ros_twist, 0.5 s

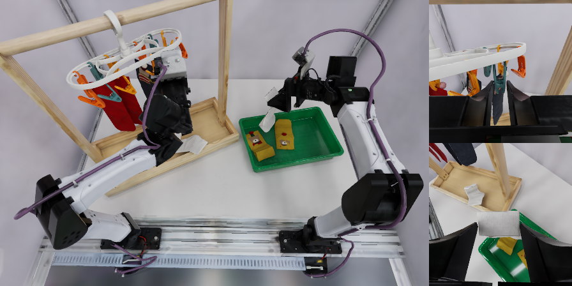R 396 -175 301, 49 80 -36, 79 -58 -20, 72. L 371 144 443, 94 22 27, 24 -97 -1, 19. Camera -121 8 864, 51 2 -86, 2 -100 -1

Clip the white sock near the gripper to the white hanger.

right_twist: {linear: {x: -0.011, y: 0.111, z: 0.010}, angular: {x: 0.22, y: -0.10, z: 0.26}}
right_gripper: {position: 0.067}
left_twist: {linear: {x: -0.036, y: 0.011, z: 0.001}, angular: {x: 0.00, y: 0.01, z: -0.19}}
left_gripper: {position: 0.012}
